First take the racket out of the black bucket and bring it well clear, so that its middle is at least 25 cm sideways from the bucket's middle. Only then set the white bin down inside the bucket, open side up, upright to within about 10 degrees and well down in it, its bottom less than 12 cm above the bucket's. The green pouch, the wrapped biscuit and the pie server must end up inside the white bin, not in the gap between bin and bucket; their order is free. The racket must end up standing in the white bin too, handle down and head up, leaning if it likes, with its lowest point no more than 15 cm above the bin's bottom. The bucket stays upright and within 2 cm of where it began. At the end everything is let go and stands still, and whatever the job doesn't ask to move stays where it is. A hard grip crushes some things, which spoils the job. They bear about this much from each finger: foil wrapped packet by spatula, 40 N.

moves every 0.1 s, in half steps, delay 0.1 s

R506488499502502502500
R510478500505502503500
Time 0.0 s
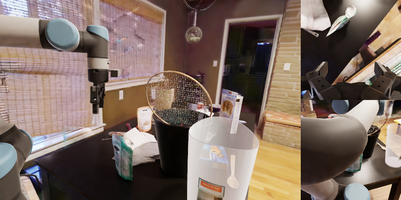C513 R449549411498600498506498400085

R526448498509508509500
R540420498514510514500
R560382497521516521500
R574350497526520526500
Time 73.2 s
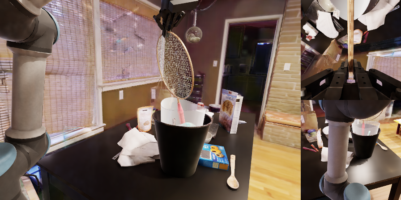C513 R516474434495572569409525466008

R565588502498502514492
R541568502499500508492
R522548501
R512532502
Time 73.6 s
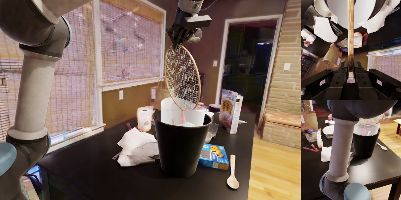C513 R526485434491572568408519467008

R508520501
R506514501
R504510501
R504508501
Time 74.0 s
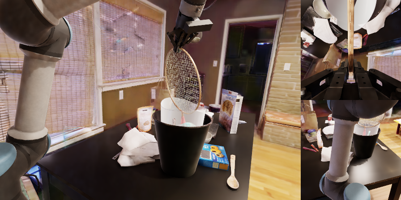C513 R526488434490572568407518467008

R504506501
R502504502
hold
hold
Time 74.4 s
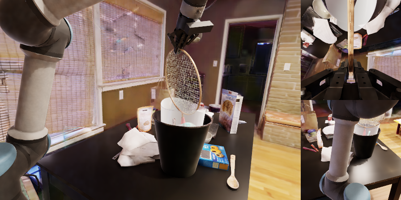C513 R527488434490572568407518467008

hold
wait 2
R500498500500502500540
R500496500500502500540
R500496500500502500540
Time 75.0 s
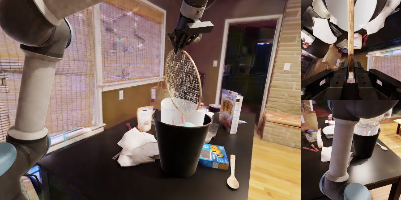C513 R527489434489572568407518467008

R500496500500500500540
R498486498500500500536
R495474497500500500522
R491446493500500500507
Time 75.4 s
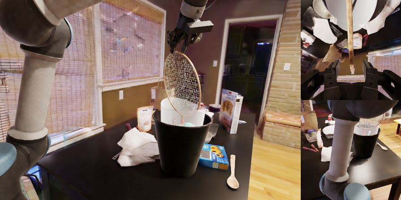C513 R527487434490572568407518467048

R488424490
R490422487
R490428487
R495450491
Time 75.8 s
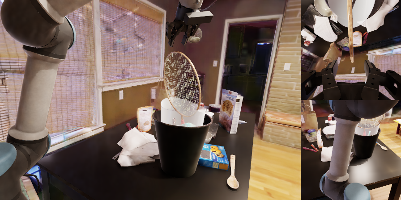C513 R526480434490572568407518467050

R497470492
R499486494
R501494496
R502500498
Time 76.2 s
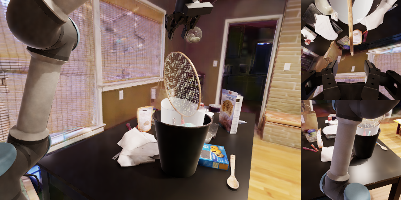C513 R525475433490572568407518467050

R504502497
R504502497
R502502498
hold
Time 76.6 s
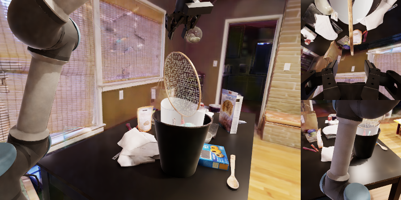C513 R525475433490572568407518467050

hold
hold
hold
hold
